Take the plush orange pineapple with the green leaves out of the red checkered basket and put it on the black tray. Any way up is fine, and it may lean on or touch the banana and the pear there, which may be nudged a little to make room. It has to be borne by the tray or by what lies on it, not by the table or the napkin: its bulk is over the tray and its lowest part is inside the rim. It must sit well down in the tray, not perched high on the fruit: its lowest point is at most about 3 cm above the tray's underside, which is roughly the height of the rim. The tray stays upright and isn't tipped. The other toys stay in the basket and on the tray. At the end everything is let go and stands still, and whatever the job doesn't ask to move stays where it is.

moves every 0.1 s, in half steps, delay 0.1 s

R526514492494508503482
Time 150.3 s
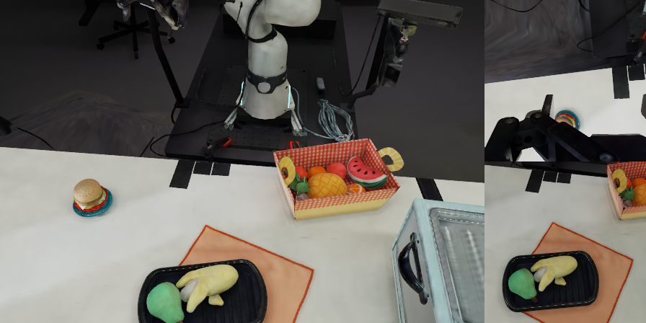C544 R451588439477591535593531479088e523518520

R553526485491516506482
R551526487491512506485
R547524488491512506495
R550526485490516504500
R564532483489516505500
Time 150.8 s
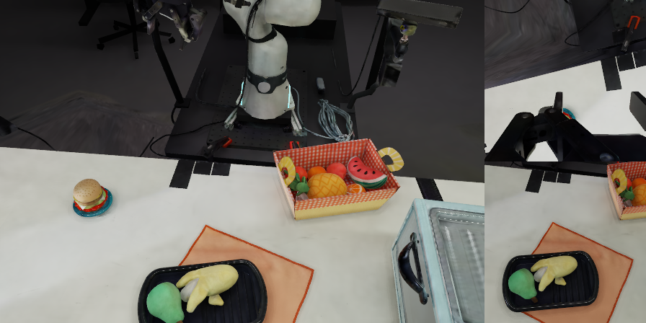C544 R462593435478592531588533466070e525519523

R565532481489516505500
R561532485489516505500
R561532483489516505500
R563532481487518507500
R562532484487518507500
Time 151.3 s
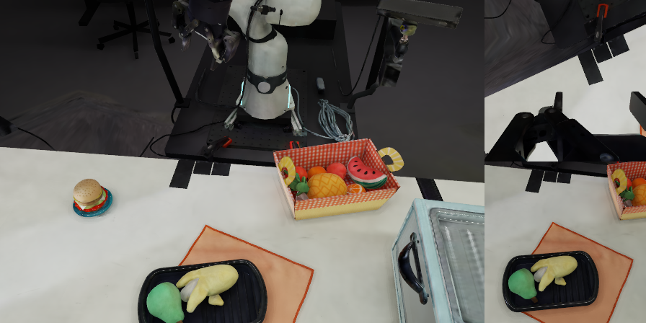C544 R478601431477594526580533450070e528520527

R562532484490516507500
R562532484489516505500
R561530483489518505500
R561532483489518505500
R564534483489516505500
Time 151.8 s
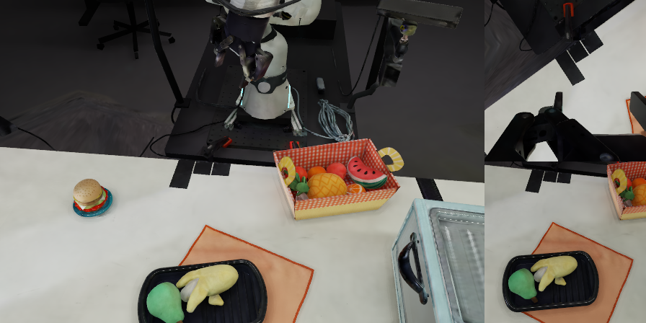C544 R494609426475595520568532434070e530521529

R563532481489516505500
R561532483489518505500
R561532483490518507500
R563534481490518507500
R563532481489518505500
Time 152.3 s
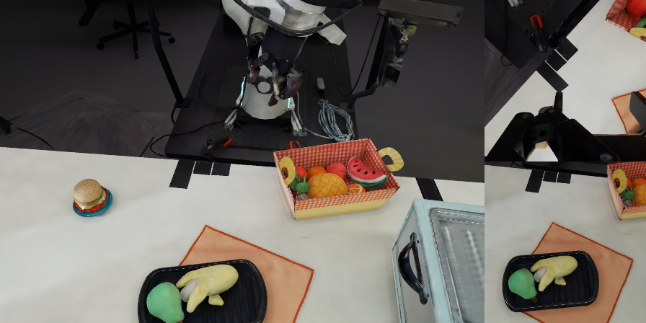C544 R510617422472595515555528421070e533521528

R560532481489516505500
R558534483489516505500
R563536481489518505500
R560538481489518505500
R557538481490518507500
